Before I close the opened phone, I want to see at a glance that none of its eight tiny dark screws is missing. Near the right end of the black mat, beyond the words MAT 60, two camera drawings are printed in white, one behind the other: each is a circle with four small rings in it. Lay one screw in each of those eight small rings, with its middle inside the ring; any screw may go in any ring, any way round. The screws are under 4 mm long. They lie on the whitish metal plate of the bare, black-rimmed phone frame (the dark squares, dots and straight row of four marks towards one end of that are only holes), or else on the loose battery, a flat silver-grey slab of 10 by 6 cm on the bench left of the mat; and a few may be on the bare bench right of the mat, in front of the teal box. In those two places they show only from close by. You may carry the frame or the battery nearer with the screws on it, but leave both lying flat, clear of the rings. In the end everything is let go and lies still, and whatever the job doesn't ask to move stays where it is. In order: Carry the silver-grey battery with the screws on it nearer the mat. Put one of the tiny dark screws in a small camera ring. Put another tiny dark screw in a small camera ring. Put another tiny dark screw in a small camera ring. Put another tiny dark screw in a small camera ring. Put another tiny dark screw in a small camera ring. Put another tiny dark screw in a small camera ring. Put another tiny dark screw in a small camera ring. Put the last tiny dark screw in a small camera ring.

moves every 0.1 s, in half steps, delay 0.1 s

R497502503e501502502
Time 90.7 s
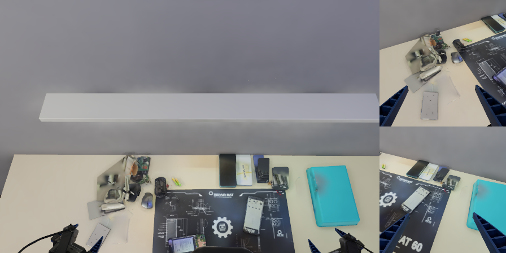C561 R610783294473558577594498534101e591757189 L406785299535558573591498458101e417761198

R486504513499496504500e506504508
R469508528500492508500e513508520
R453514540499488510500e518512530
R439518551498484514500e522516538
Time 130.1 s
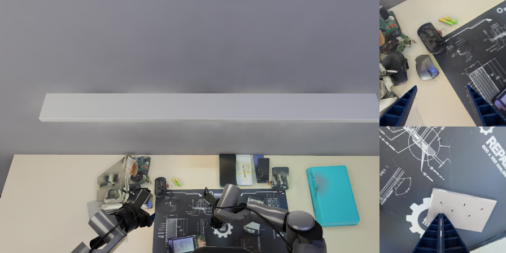C561 R530846318499600499571501570001e579747289 L450821327529584546585499447075e392749244

R501504496
R501504496
R501496498
R501490498
R500480500
R498470506
R496478507
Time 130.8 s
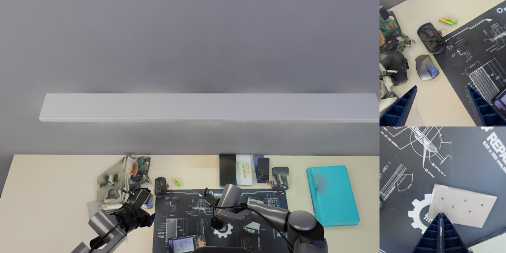C561 R530844317499600498571502570001e580746289 L450821327529584546585499447075e392749244

R496490505
R499496504
R499496504
R499496504
R499498504
R499498504
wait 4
R510500503
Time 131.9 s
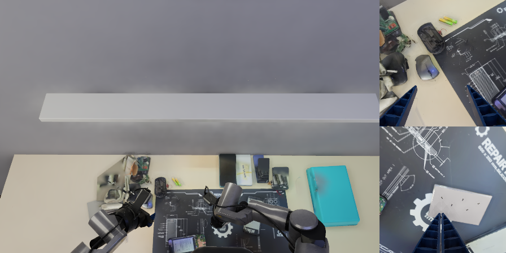C561 R530842318499600499571502570001e581745289 L450821327529584546585499447075e392749244

R519500506
R540504512
R554506514
R575506520
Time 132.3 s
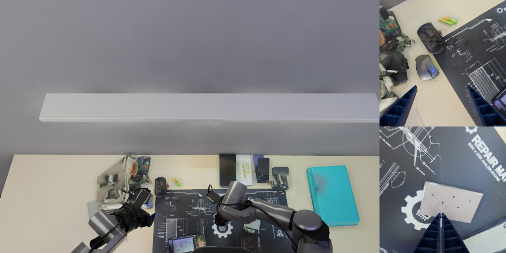C561 R535842320498600499571502571001e584744288 L450821327529584546585499447075e392749244

R585504523
R596502526
R600502527
R604502529
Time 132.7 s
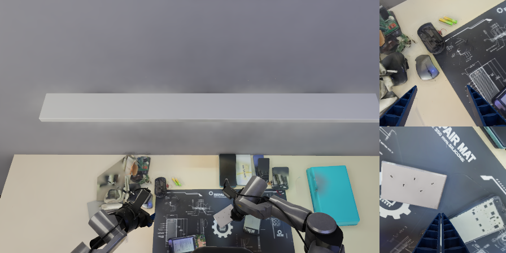C561 R553842326498600499570502571001e592741286 L450821327529584546585499447075e392749244

R604502529
R598502527
R593502525
R579508521
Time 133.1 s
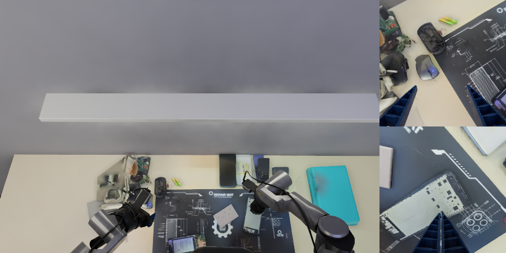C561 R573842332499600499570502571001e598739283 L450821327529584546585499447075e392749244

R570512518
R547518510
R528522504
R509522498
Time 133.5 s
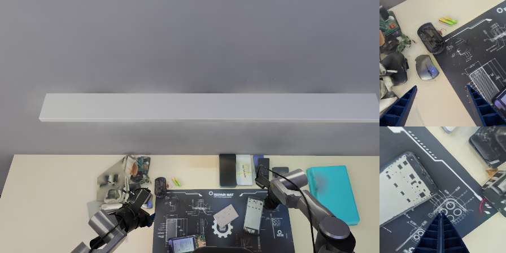C561 R586844336499600499571501570001e598740282 L450821327529584546585499447075e392749244

R501518496
R497514497
R499510498
R499506498
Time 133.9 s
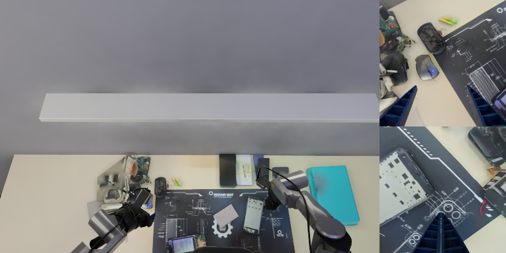C561 R587846336499600499571501570001e596741283 L450821327529584546585499447075e392749244

R497504497
R497504495
R497504495
R499502498
hold
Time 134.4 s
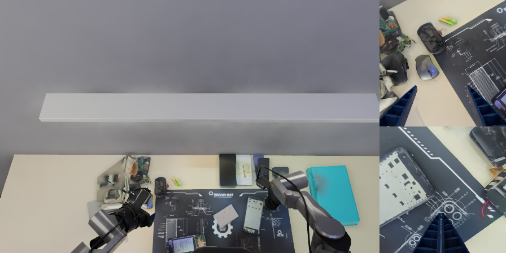C561 R586847336499600499571502570001e596742283 L450821327529584546585499447075e392749244

hold
R500502500500500500508
R500500500500500500508
R501492498500500500507
R501484498
R492476498
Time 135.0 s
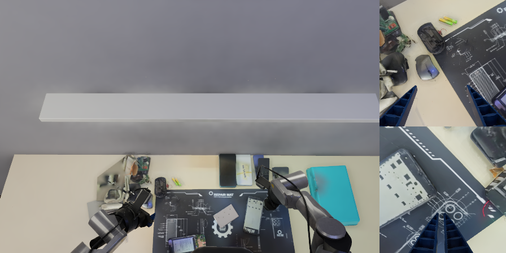C561 R586846335498600499571502570008e596741282 L450821327529584546585499447075e392749244

R480472498
R457480496
R442490491
R422496488
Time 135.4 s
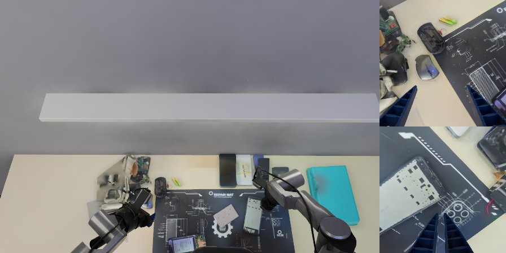C561 R580843334499600499572502569009e598739282 L450821327529584546585499447075e392749244

R410498486
R401498483
R399496483
R401496483
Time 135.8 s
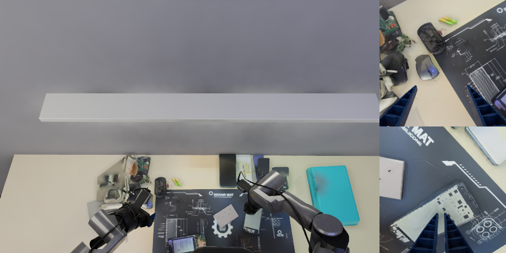C561 R562843330499600499572502569009e594740285 L450821327529584546585499447075e392749244

R405496484
R417500486
R426500489
R450502492
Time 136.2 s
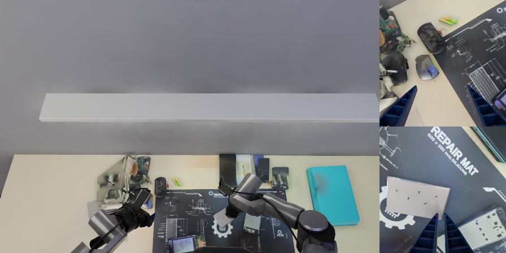C561 R544843327498600499572502569009e586743288 L450821327529584546585499447075e392749244

R466504496
R487510500
R498512501
R501506502
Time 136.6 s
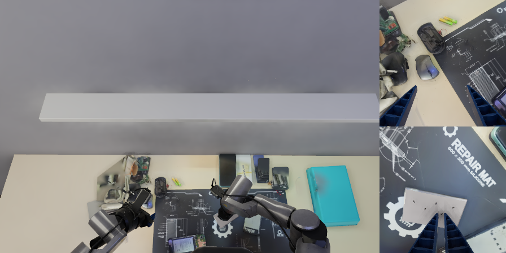C561 R538844326498600499571502570009e581744289 L450821327529584546585499447075e392749244

hold
hold
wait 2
R500504500
R501508498
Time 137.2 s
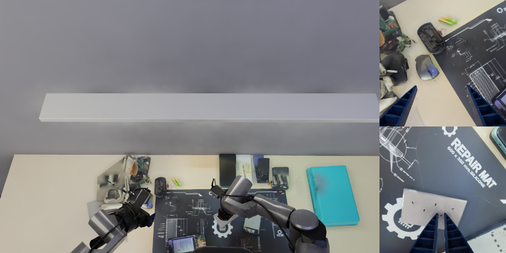C561 R538845326498600499571502570009e581745289 L450821327529584546585499447075e392749244

R501508498
R501506496
R501504496500500500495
R501504496500500500495
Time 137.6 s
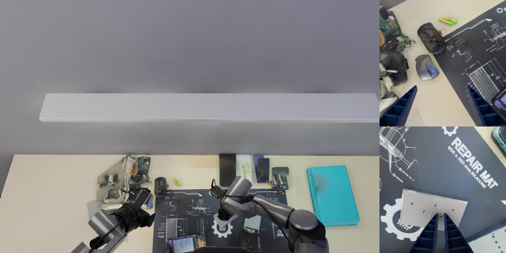C561 R538846326499600499571501570007e581745289 L450821327529584546585499447075e392749244

R500504494
R500504494
R500504494
R499504496
R501496496
R501490498
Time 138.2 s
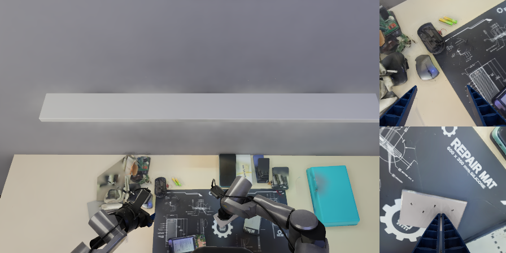C561 R538846326499600499571501570002e581745289 L450821327529584546585499447075e392749244

R500480500
R501472504
R498478506
R498490506
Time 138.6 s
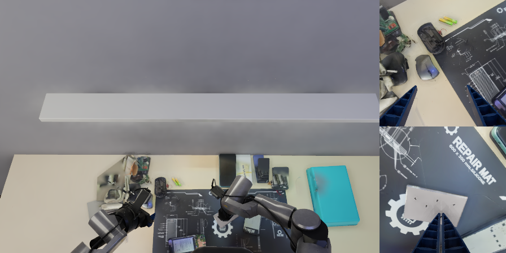C561 R538843325499600499571502570002e582743289 L450821327529584546585499447075e392749244

R499496504
R499496504
R499496504
R499496504
R501496504
R501498504
R499498502
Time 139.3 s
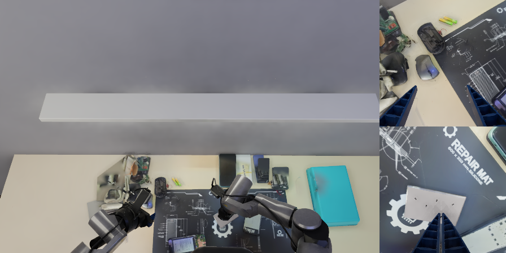C561 R538842326499600499571502570002e582743289 L450821327529584546585499447075e392749244

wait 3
R512500501
R524502505
R550504508
R568506510
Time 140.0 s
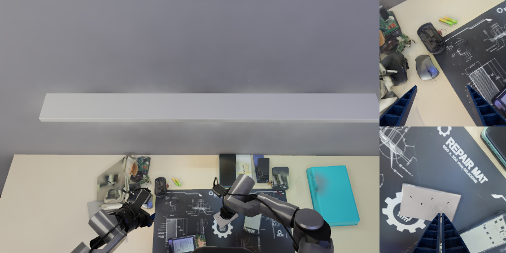C561 R541841327498600499571502571002e585742289 L450821327529584546585499447075e392749244

R592506513
R600504515
R611502518
R613502519
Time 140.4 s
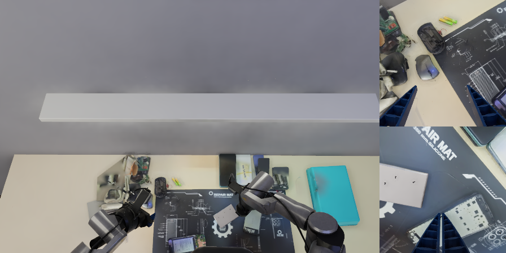C561 R558842330498600499570502571002e593740286 L450821327529584546585499447075e392749244

R612504516
R608504515
R594506513
R584508512
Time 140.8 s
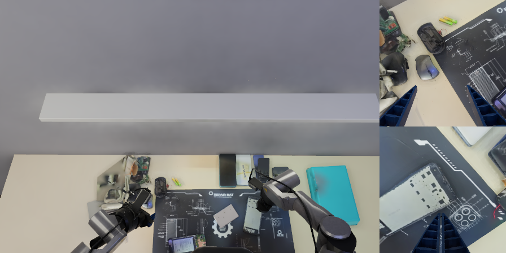C561 R580842334498600499570502571002e599739282 L450821327529584546585499447075e392749244

R558516507
R541524504
R515524498
R505518497
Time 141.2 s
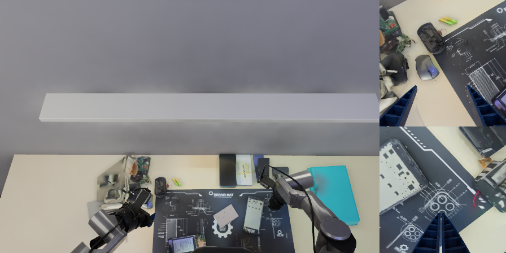C561 R591845336499600499571501570002e598740282 L450821327529584546585499447075e392749244

R501512498
R501510498
R501506496
R501504496
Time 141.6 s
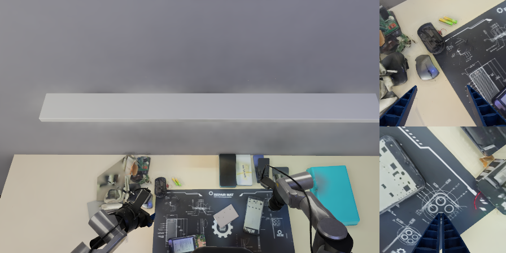C561 R591847336499600499571502570002e597741282 L450821327529584546585499447075e392749244

R501504498
R502504499
hold
hold
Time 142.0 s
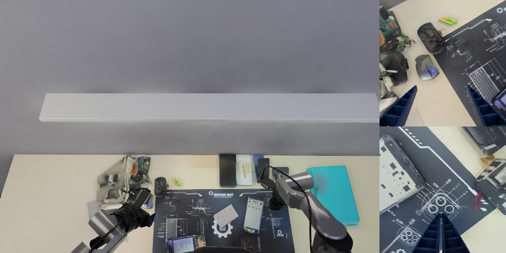C561 R591847336499600499571502570002e597742282 L450821327529584546585499447075e392749244

hold
R501500498498500499507
R501500498498500499507
R501492498500500500506
R502484501
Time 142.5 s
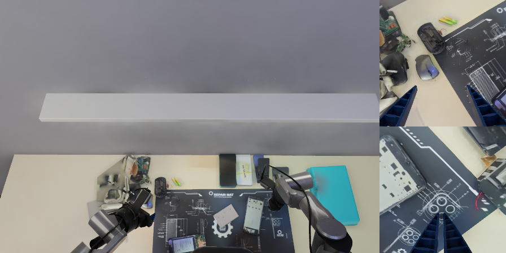C561 R590847335498600499571502570007e597741282 L450821327529584546585499447075e392749244

R494478498
R482472497
R458480494
R444490492
